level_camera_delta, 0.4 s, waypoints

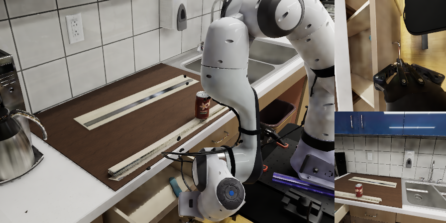R 82 809 727, -18 83 53, 65 51 -56, 7. Camera 881, 0 50 87, 100 0 0

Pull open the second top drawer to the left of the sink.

R498500502502500502513
